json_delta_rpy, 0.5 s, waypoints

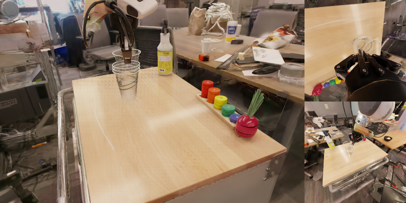R 592 123 155, 24 29 -93, 60 71 37, 7. Camera 180 -361 334, 65 60 -47, 67 -74 -3

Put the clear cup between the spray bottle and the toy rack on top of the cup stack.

{"arm": {"position": {"x": -5.8, "y": 1.9, "z": -1.1}, "rotation": {"roll": 0.4, "pitch": -0.5, "yaw": 0.0}, "grip": 0.33}}
